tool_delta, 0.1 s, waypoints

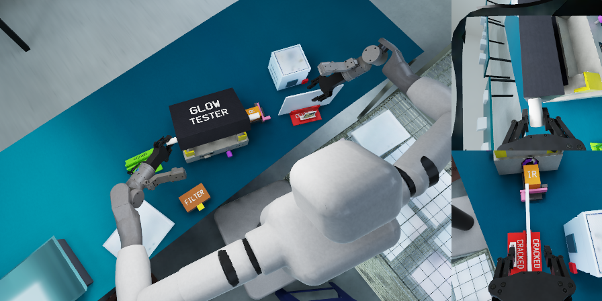R 353 1094 549, -63 76 -15, -24 0 97, 49. L -193 1050 335, 40 39 83, 15 87 -47, 23. Camera 1263, 1 96 27, 100 -1 0

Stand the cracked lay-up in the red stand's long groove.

R500499500499499500501 L501517500501502499499
